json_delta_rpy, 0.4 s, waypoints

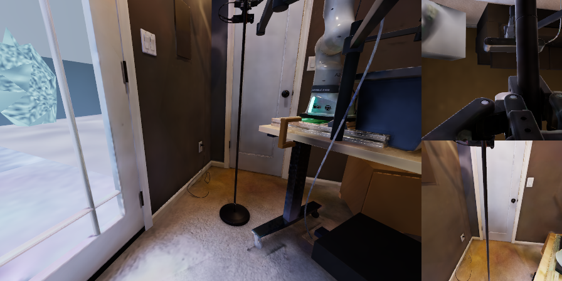R 347 249 1357, -71 53 -46, -59 -81 -1, 17. Camera -504 904 903, 85 -44 -28, -46 -89 0

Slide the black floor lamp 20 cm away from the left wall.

{"arm": {"position": {"x": -6.9, "y": 10.8, "z": -1.1}, "rotation": {"roll": -0.1, "pitch": 0.1, "yaw": 0.4}, "grip": 0.01}}
